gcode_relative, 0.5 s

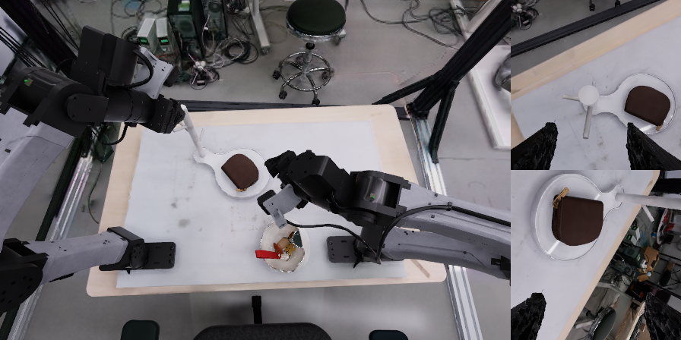R 163 -71 178, 54 50 -67, 45 50 74, 77. L 278 164 285, 51 -28 -81, -48 -88 -1, 55. Camera -70 -19 737, 40 0 -92, -3 -100 -1

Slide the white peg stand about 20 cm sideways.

T1 G91 G1 X-1.0 Y-2.8 Z2.3 A-0.4 B0.3 C-0.1 S77.8
T2 G91 G1 X4.9 Y5.4 Z0.1 A-0.2 B-0.6 C1.1 S55.5
